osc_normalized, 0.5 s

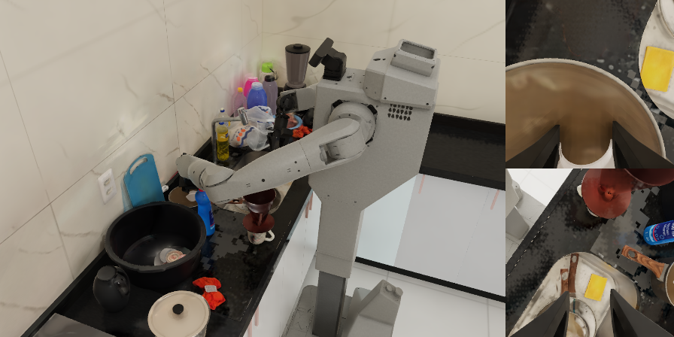R 325 -62 485, -1 51 -86, 81 51 29, 34. L 670 64 263, 10 -33 -94, -92 -39 4, 40. Camera -195 1475 1504, 31 -76 -56, -93 -38 0

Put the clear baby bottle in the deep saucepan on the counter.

[0.000, 0.000, 0.000, 0.000, 0.000, 0.000, 0.25, 0.021, 0.014, 0.025, 0.005, 0.004, -0.003, -0.78]
